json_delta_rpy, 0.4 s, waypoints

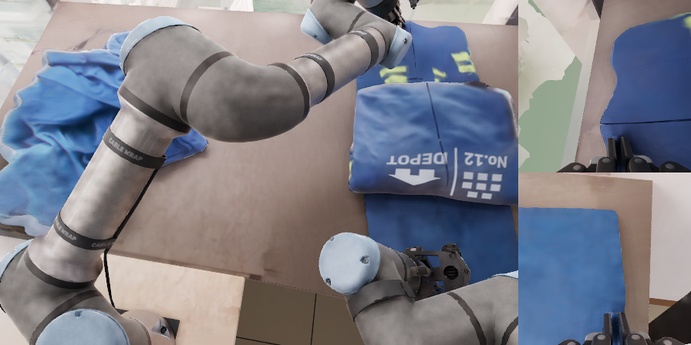R 191 -235 46, 8 -61 -79, -99 -13 0, 10. L 850 -168 44, 31 -53 -79, -95 -12 -30, 9. Camera 63 9 757, 41 14 -90, 16 -98 -8

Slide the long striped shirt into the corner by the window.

{"right": {"position": {"x": -2.0, "y": -13.7, "z": -1.0}, "rotation": {"roll": 0.0, "pitch": -0.1, "yaw": -2.0}, "grip": 0.00}, "left": {"position": {"x": 1.2, "y": -34.8, "z": -5.3}, "rotation": {"roll": -1.1, "pitch": -2.3, "yaw": -2.6}, "grip": 0.00}}
